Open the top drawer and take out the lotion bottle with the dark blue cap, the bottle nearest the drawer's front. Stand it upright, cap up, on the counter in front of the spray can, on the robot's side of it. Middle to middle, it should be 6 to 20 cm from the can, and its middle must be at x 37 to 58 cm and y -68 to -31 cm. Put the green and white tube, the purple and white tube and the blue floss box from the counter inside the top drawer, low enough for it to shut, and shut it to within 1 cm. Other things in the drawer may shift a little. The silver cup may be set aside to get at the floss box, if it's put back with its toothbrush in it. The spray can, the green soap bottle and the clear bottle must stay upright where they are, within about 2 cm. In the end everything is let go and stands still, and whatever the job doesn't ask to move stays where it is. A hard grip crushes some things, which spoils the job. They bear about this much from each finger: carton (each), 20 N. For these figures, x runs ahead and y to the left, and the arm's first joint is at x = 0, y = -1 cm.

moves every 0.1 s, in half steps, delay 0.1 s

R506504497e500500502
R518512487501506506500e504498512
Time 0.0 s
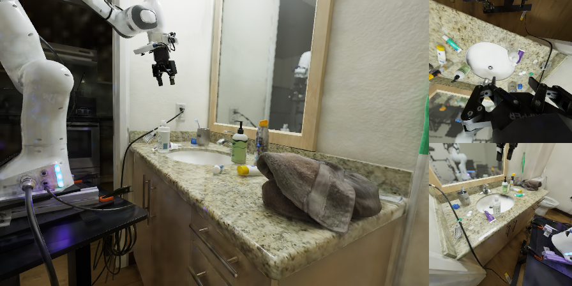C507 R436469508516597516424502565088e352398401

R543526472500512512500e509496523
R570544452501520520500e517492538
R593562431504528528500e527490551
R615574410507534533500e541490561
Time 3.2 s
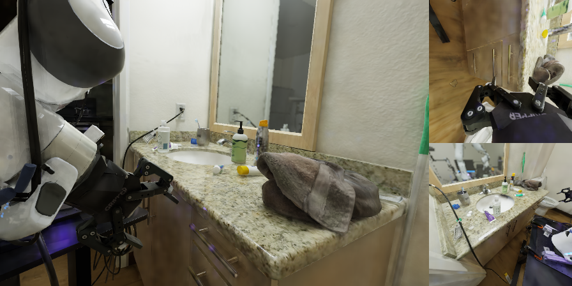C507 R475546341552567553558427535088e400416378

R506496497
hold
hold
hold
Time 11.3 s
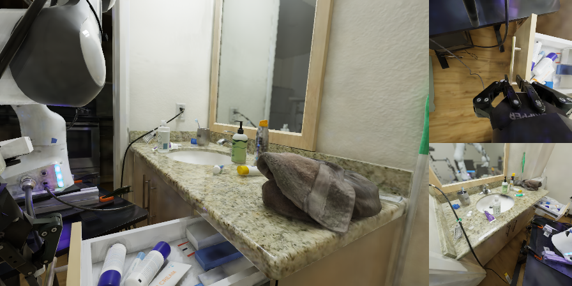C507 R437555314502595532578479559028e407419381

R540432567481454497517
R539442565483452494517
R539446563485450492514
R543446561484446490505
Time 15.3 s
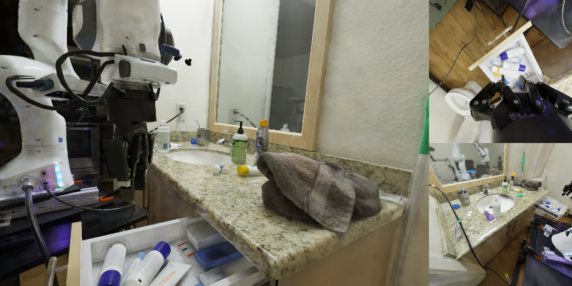C507 R462532338500600501506499600045e387401402

R498510500501472506500e514504496
R498514500501462508500e516506496
R496516503501452510500e519508493
R496518503503444510500e521510493
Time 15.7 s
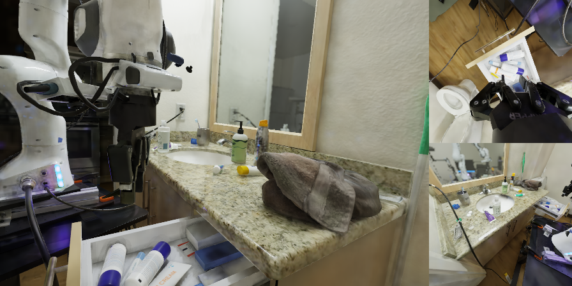C507 R461534339497600501491499600045e388402402

R496522503506436511500e525510492
R497524505508430511500e527512490
R497526505508424511500e529514488
R495528505510420513500e528514486
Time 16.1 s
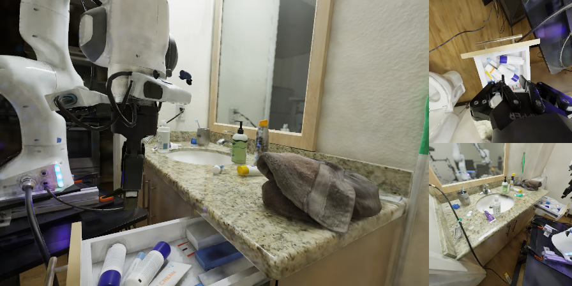C507 R459537341492600502460494592045e391403401

R495530507512416513500e528516484
R495530507516414512500e530516484
R495530509517414510500e530516482
R495530509519414509500e528518482
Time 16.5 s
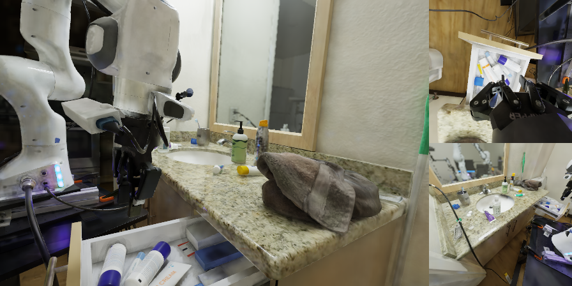C507 R457542343484599504427486566045e394404399

R495530509521416509500e526518480
R495528511521418509500e526518480
R497526508521422507500e523516479
R497524508523428505500e522516481
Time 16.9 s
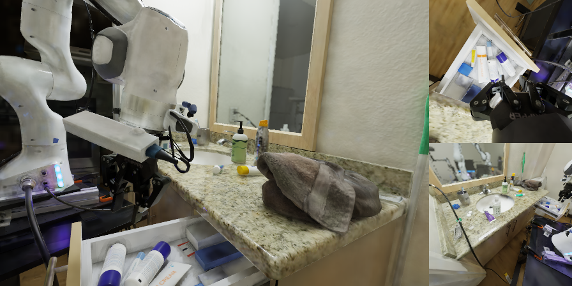C507 R455546345477597506407477528045e397406396

R499522508523434505500e520516481
R499520508521440503500e518514481
R501518506519448503500e514512484
R503514506516456502500e512512486
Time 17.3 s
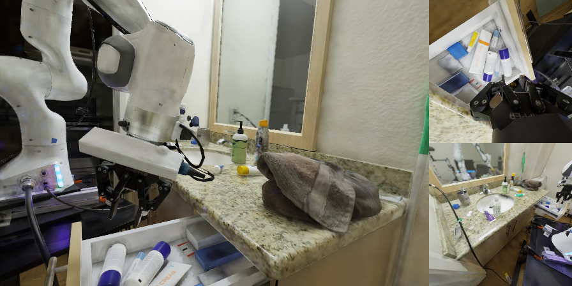C507 R454550347473596508404473493045e399408394

R503510504512466502500e511510488
R504506501508476501500e509508491
R506504499504486501500e505506495
R506500499502492500500
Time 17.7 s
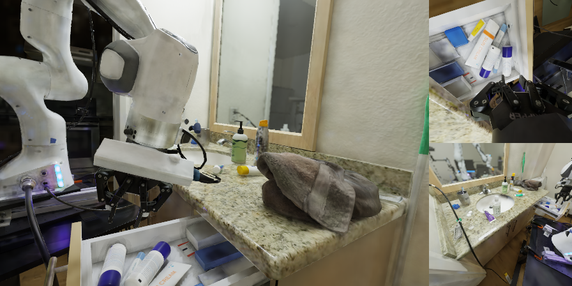C507 R454551348470595509407473476045e400409393

R506500497
R506500497
R506500497
R506500497
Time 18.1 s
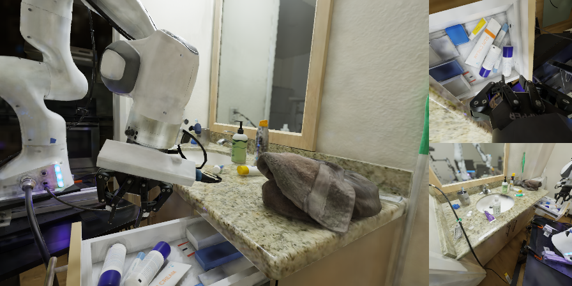C507 R454551348470595509407473473045e400409392

R504500499
hold
hold
hold
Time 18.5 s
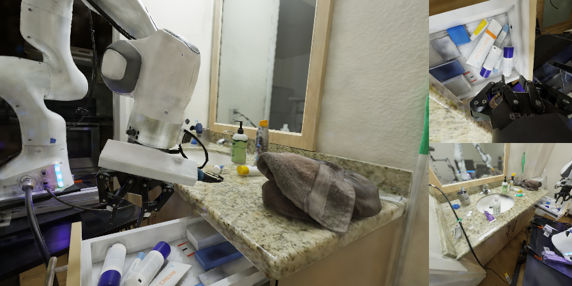C507 R454551348470595509407473473045e400410392

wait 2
R494524503
R487550506502500500500
R481578507
R477598509
R475598509502502498500
R475592511
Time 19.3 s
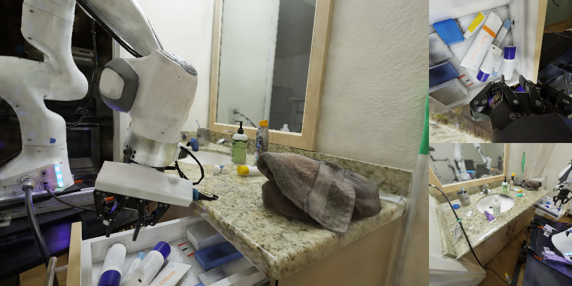C507 R452561348468594510408472472045e404413390

R477584511
R483564510
R487548510
R493528507
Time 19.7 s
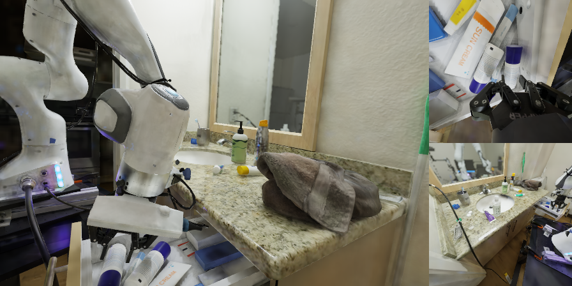C507 R448573349467594511408471472045e409418386

R497514506
R499504504
R501500504
R499500504
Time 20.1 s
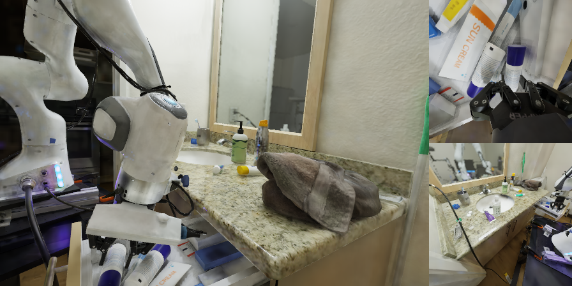C507 R448575350467594511408471472045e411419385

R499500504
R497500505
R497498506
R497496506500500498460
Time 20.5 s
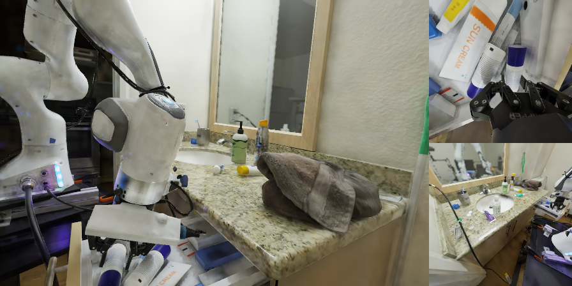C507 R448576349469595510408473473045e411419385

R499496506502500498460
R499496504502500500460
R499496504502502500463
R499496504500502500463
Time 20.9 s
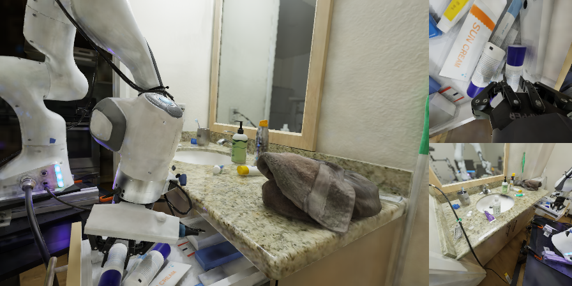C507 R448576350470595510408474473037e410419385

R499498504500500502463
R500478502
R504458501
R508424499
R512396498
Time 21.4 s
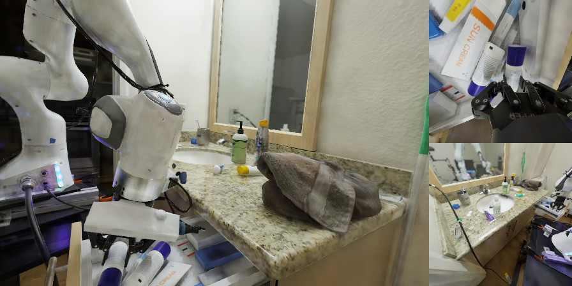C507 R448574350470595511407474473037e409418386

R512370496
R510354497
R506342497
R502336500
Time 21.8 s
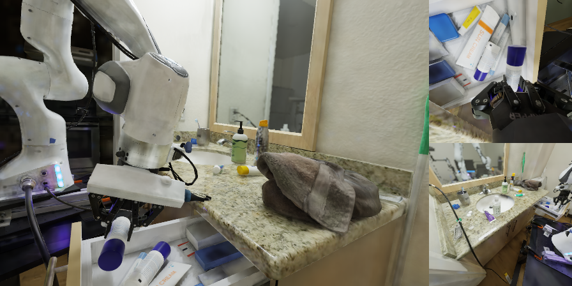C507 R450557349470595511407474473037e401410391

R500380500
R500426500
R500470500
hold
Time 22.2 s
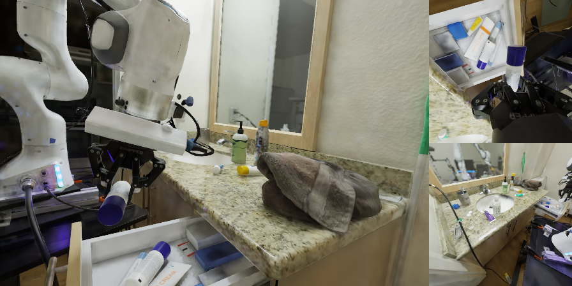C507 R450539349471595511407475473037e391404397

R500506498
R501504494
R503504492
R503502490
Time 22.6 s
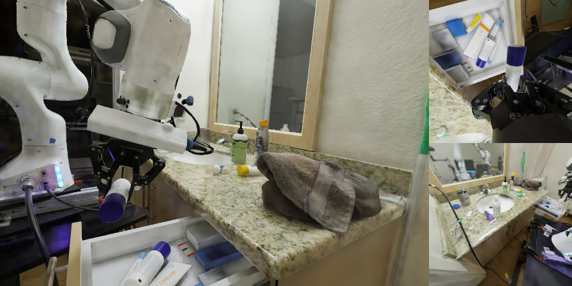C507 R450539351470595511408474472037e391403397

R504500487
R505498489
R505498491
R503498494
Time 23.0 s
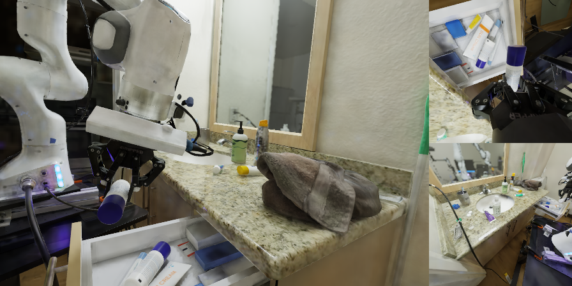C507 R450539350470595511408474472037e391404397

hold
hold
hold
hold
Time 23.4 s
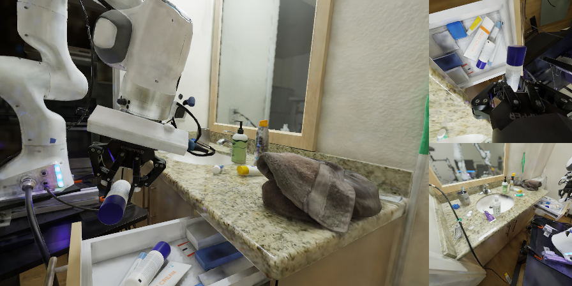C507 R450539349469595511408473472037e392404397

hold
hold
R513492518495496493490
R525484535488492487490
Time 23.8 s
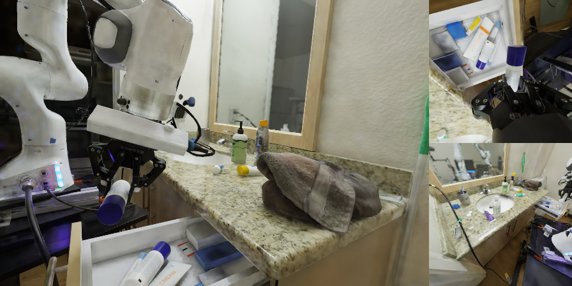C507 R450539349469595510408473472037e392404397

R540472557481486478490
R547462574476484473490
R537458578478484471490
R533454580478482469490
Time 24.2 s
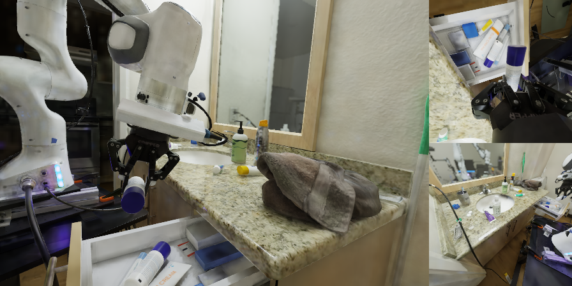C507 R458537355475597501408477469037e390402401

R531454579476482469490
R526458573478484471490
R529460577478484469490
R531462579476482469490
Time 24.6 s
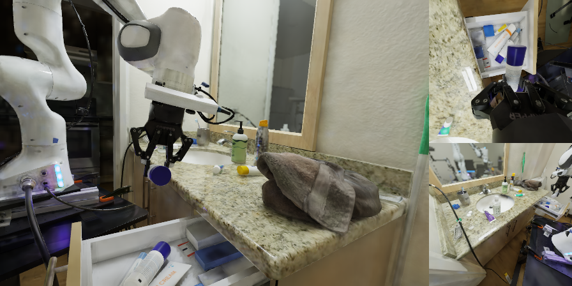C507 R465532365487599489409484463037e382399408

R528466571478484471490
R531468577478482469490
R535468578478482469490
R530472573480484470490
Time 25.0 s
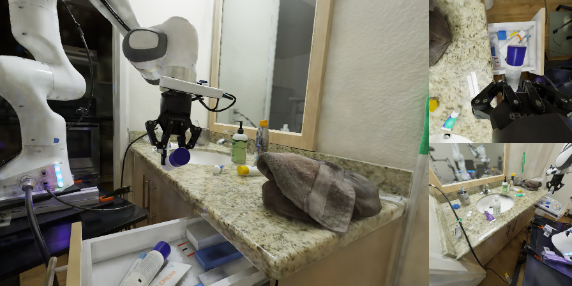C507 R472527375501597476411491456037e376397412

R533474576480484470490
R535476578478482469490
R532480572480484472490
R535484576480482472490
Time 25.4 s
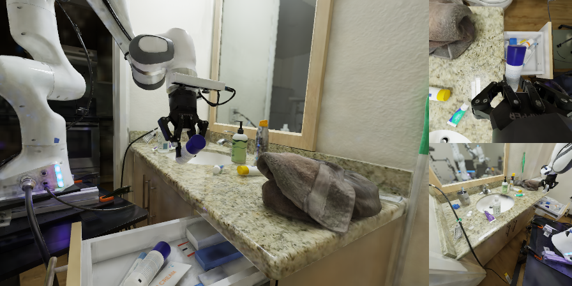C507 R480524386516593466414496449037e374397416

R537484578480482470490
R536486570482484472490
R538492573484482472490
R543496577484482472490
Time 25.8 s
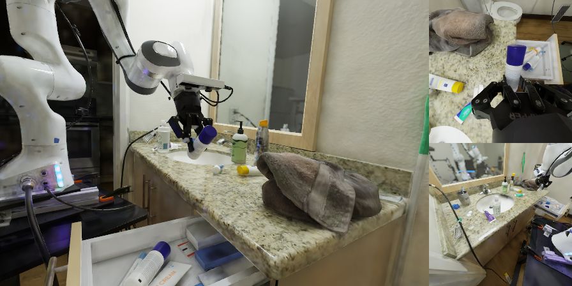C507 R486521396531585456418500442037e374397418

R544500573485482476490
R549506578485482476490
R555508577483484476490
R553510574485484478490
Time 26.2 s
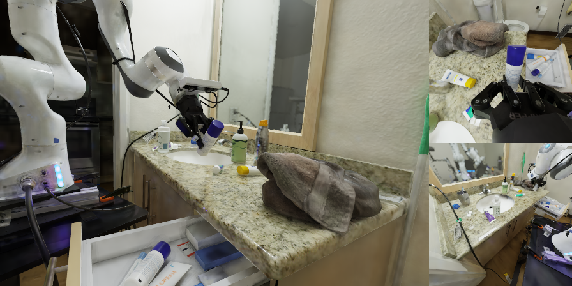C507 R492520406546574451425504434037e376397419

R554512581483484478490
R556514587483482478490
R552514584483484480490
R552516588483482480490
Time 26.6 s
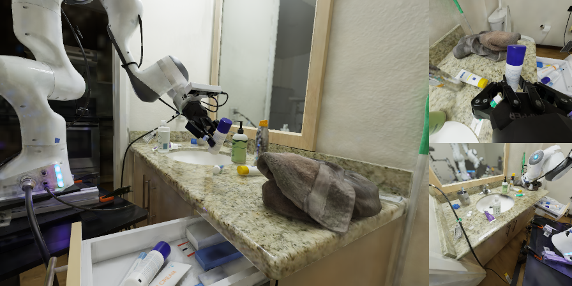C507 R500519416559562448431505428037e383399420

R553518590483482478490
R548518584485482480490
R548522586483482480490
R548522588483482480490
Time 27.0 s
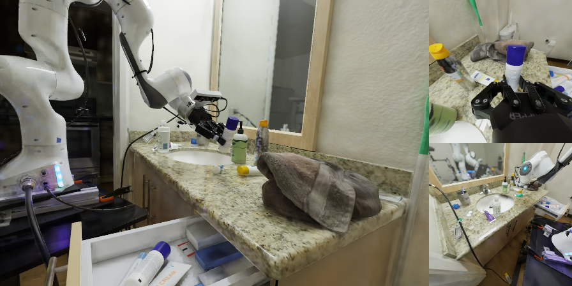C507 R509518428570547447438505422037e393402420

R545522581483484482490
R546526585483484482490
R548526586481482482490
R545528581484484484490
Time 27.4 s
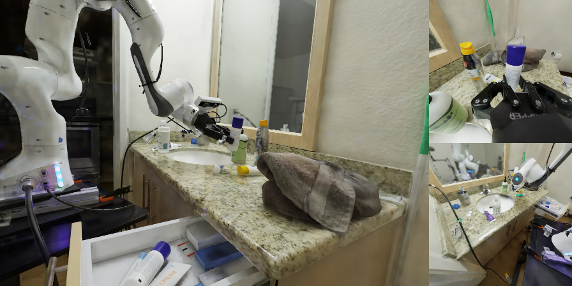C507 R516518439580532449445503416037e403407422

R543548577484484486490
R540562569484486486490
R532568554486488490490
R519578534494494497490
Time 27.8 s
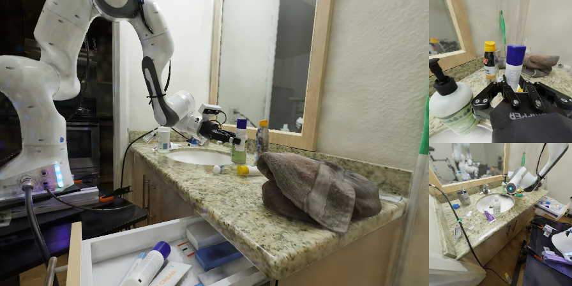C507 R523520450587518453453500412037e414415426

R508578517
R503570506
R500558502
R496546503
